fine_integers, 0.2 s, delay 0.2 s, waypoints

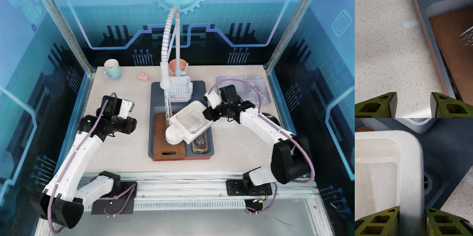R 330 -130 142, 43 47 -77, 64 -76 -11, 20. L 242 225 207, 51 -17 -84, -29 -96 2, 33. Camera -166 13 940, 50 0 -86, -1 -100 -1
33048,-12977,14188,-25366,-8710,-8504,1957,24210,22456,20698,28907,-4270,8373,3347

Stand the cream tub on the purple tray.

34889,-15909,13900,-25074,-9231,-8200,0,24779,23111,20590,29006,-3854,8981,3412
